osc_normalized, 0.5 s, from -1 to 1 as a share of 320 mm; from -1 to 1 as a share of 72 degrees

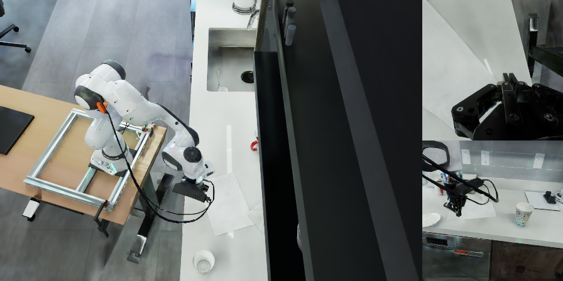R 472 -111 62, -1 0 -100, -100 5 1, 6. Camera 758 -748 1570, -17 52 -84, 95 31 0

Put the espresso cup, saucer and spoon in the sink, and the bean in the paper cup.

[0.081, -0.166, 0.124, 0.000, 0.000, 0.000, 1.00]
